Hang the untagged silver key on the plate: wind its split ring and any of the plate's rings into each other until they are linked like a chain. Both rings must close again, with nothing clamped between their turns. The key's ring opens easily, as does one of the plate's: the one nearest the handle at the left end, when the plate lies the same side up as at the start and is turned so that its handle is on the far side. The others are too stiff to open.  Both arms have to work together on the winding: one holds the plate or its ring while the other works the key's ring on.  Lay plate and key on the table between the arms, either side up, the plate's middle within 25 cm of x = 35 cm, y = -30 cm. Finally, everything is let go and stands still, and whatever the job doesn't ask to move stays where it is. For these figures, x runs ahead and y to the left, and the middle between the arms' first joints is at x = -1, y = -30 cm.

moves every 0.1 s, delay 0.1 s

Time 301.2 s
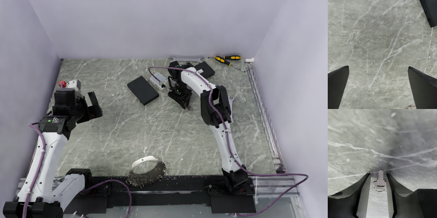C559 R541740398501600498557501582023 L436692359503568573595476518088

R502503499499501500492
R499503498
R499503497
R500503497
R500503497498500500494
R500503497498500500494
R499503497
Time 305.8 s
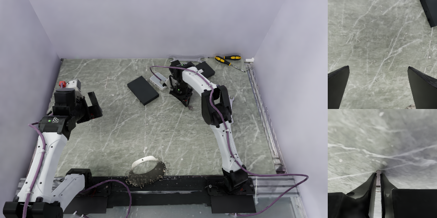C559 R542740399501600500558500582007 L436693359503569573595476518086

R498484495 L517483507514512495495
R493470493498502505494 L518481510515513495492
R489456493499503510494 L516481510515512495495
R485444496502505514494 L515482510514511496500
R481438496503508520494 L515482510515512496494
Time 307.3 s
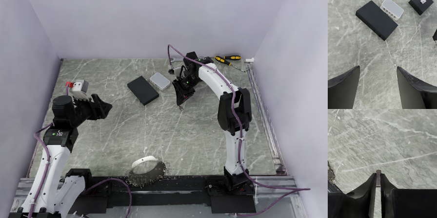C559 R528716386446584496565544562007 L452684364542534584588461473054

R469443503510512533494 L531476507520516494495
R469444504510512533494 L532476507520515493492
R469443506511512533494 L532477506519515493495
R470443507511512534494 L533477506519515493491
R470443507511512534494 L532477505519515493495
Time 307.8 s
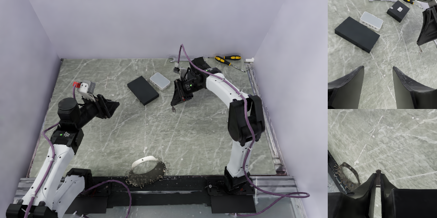C559 R520709382424565506558563551007 L462682367556518581580462453042

R471441507512511534494 L533477505520514492492
R470439507513511534494 L533477504520514492495
R470438505514511534494 L534477503520514492491
R470436504514511534494 L534476503521514492494
R477426508516505532494 L534475502521514492492
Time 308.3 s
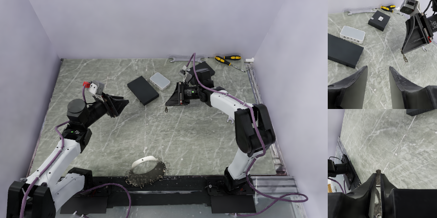C559 R515706380412544519548578541007 L472681369567504574570464438033

R483428510516502525494 L524477499518511493495
R492421515518499523494 L524476498518510493500
R497423512517497521494 L525476498518511493494
R502420512517496521494 L532479498519513493495
R504421513517496521494 L533484498517513493492
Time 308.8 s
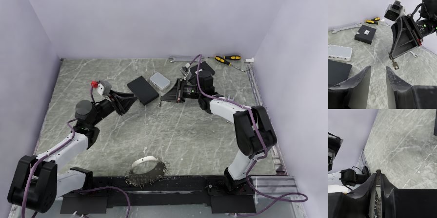C559 R509695381405521525530586541007 L481679371575489565560470426024

R503424512516496519494 L529480497518511493495
R501431510516496517494 L524474496518510493500
R500445506514498513494 L515472496516507493500
R501450505513498511494 L513472497515506494495
R502453505513499510494 L512472498513506494495
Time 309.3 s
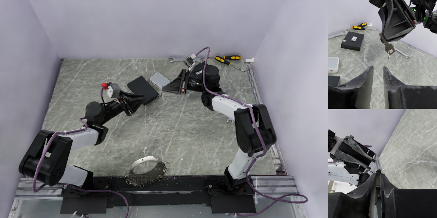C559 R510681384403503522513587547007 L491682372582481554549475417016

R503454506513499510494 L514475498512506495500
R503455507513500509494 L513478498511506495500
R502455506513500509494 L513479498510505496500
R502455506513501509494 L512480498510505496500
R502456506513501509494 L512480499509505496500
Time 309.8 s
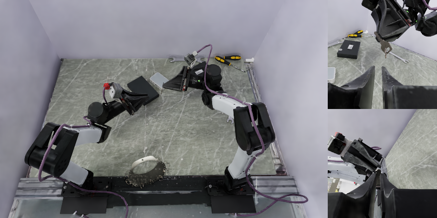C559 R511676385402496519506588548007 L494679372583474549545480413011

R503460505512501507494 L510481499509504496500
R503463505512502506494 L507483499507504496500
R502465504512502505494 L505483498506503497500
R502467503512502505494 L504483498506503497500
R501467503511502505494 L504483498505502497500
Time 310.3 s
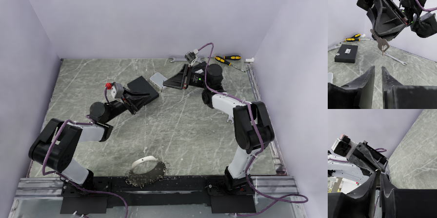C559 R511674385402493519503587549007 L496679372584471546543483411011

R501467504511502505494 L504484498505502497500
R501470503510502504494 L503487499504502498500
R502479501508502503494 L502492499503501499500
R502488500504502502494 L501497499
R502493499
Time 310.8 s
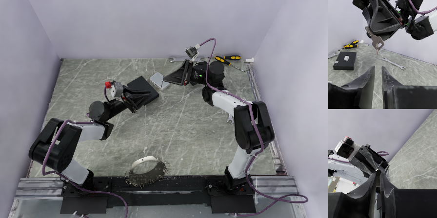C559 R511668386402488518500583556007 L497674372584467542540486409011

R501494499
R501496499
hold
R500503501
R500505501
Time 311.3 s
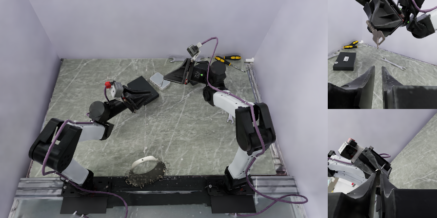C559 R511664386403486518500581558007 L497674372584467542540487409011

R500505501
R499505500
R499505500
R500505500
R500505500
R499505500 L504498503
R499505500 L507495506
R500504500 L511492509
R500504500 L511488513
R499503500 L511489515
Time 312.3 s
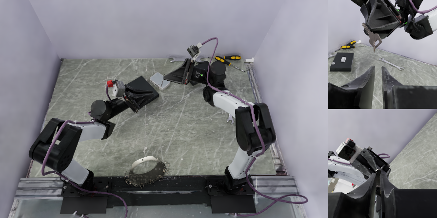C559 R511665386403486519500582558007 L500673372585467540538486408011

R499502500 L511492516
L507497514498497501500
L504501512498497501500
L500504510498497501500
L500503509499497500500
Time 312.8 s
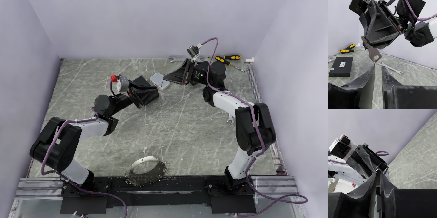C559 R511665386403487519500582557007 L503669374585466540538486408011

L500502508
L499501508
L499500506
L499498504
L500498502
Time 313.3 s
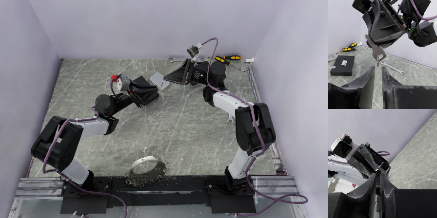C559 R511665386403487519500582557007 L503670375585467542539485409011

hold
hold
hold
hold
L501501500501500497500
L502502500503500494500
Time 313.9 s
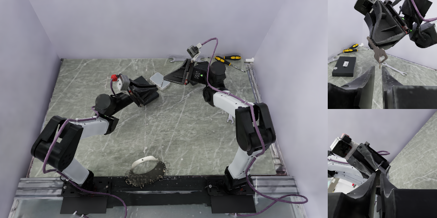C559 R511665386403487519500582557007 L503670376584467543540486410011

L502501500505499491500
L501496497505499492500
L499490494504500493500
L497487492504500494500
L497490493502501495500
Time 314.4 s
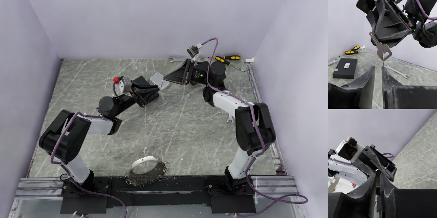C559 R511665386403487520500582557007 L505673378582463543541486410011

L497492493502501496500
L498496494500501497500
L499499495
L499500496
L499499497
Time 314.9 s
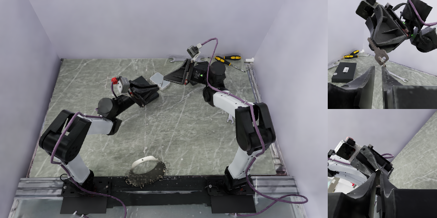C559 R511666386403487520500582557007 L504671377581460543541486410011

L499498498
L499496498
L499496498
L499496498
L499496498
L499495499
L499495499
L499495499
L499496499
L499497499
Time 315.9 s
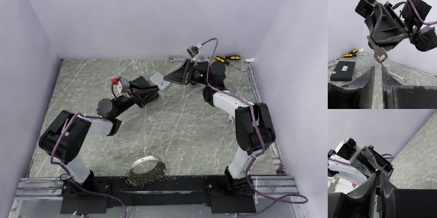C559 R511666386403487519500582557007 L504671376581460543540485410011

L500498500
hold
L500498500
hold
L500498500
hold
L500498500
L500498500
L500498500
L500498499
L500498500
L500498500
L500498499
L500498499
L500498499
L500498499
L500498500
L500498500
L500498500
L500498500
L500498500
L500498500
L500498500
R501500501499499501494 L498498500496503497500
R501500501498499503494 L497498500492505495500
R501499501498498504494 L495498500487508493500
R501498502498498505494 L495498500484509492500
R501497501498498505494 L496497501482511491500
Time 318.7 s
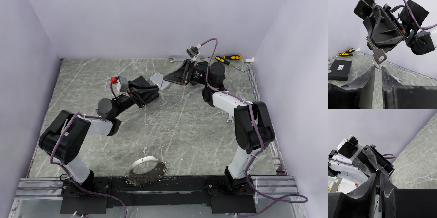C559 R511666386403486518498584555007 L504671376581460543537477410011

R502494501498498505494 L496495502482511491500
R503490500499499506494 L497494502481511491500
R503489500499499506494 L498496503480511491500
R503487501499499506494 L499497503478511492500
R503487502499499506494 L499497504478511492500
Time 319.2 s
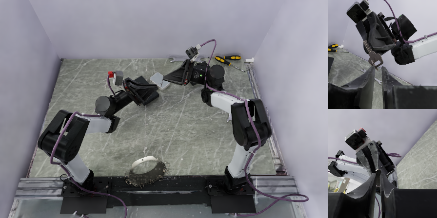C559 R511666386403482517493586551007 L503668376581458541525460412011

R503485503499499506494 L499497505477511493500
R503482504499499507494 L499498506475511494500
R503483503501500506494 L499502506479508497500
R503485503502501504494 L500507507483506499500
R503489503502502503494 L500512507485503502500
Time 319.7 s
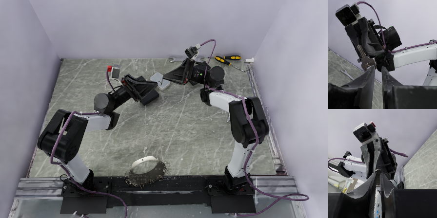C559 R511664386404477515487587547007 L503662375581455539509444417011

R503490504502502502494 L500513508487502503500
R503490504502502502494 L500513509488501503500
R503490504503502502494 L500513509489501504500
R503491504503502502494 L500513509489501504500
R503494504502502502494 L501514508490501504500
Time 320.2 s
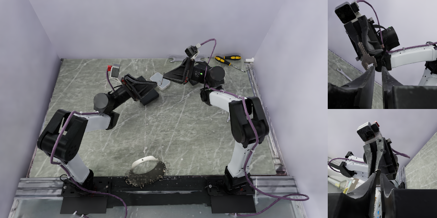C559 R511662386404476514486587547007 L502662375581455539506442419011

R502497503 L503515508490501504500
R501499502 L504518508489500504500
L504518509490500504500
L504517508490500504500
L503514507492500503500
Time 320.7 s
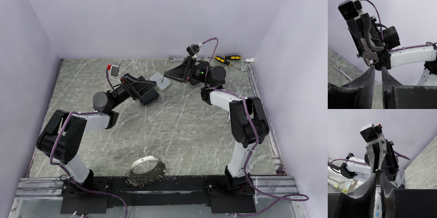C559 R512661387405474516485586549007 L502662376581457539506439421011

L502511505494500503500
L502507503496500502500
L501504502
hold
hold
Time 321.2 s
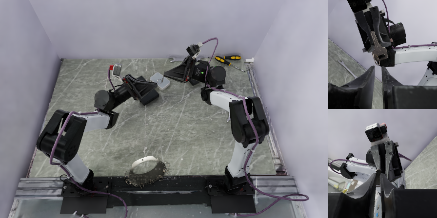C559 R512661387405474516485586549007 L503666377583463542508434425011

L500498499
L500497499
L500498499
L500498499
L500498499
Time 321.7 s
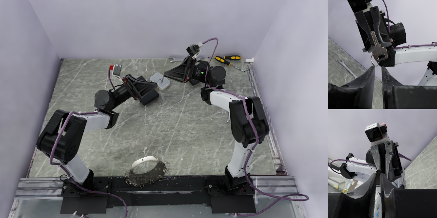C559 R512661387405475516485586549007 L503666377583463542508434426011

L500498499
L500498499
L500498499
hold
L500498499
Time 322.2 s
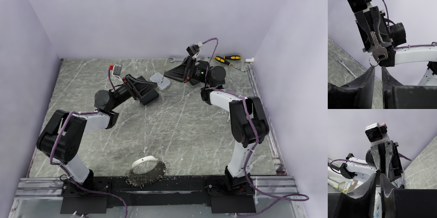C559 R512661387405475516485586549007 L503666377583463542508434425011

hold
hold
hold
hold
hold
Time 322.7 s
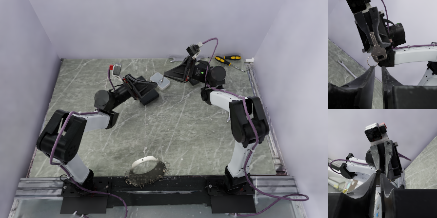C559 R512661387405475516485586549007 L503665377582462542508434425011

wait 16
R500499498 L496501498497503497500
R500497497 L493502495494506495500
R501492493499500502494 L492499491491509493500
R502487489499499503494 L492499489488511492500
R504481484498499505494 L494498486486512491500
R505475478499499507494 L496496483485513491500
R506467472500499509494 L497492480484513491500
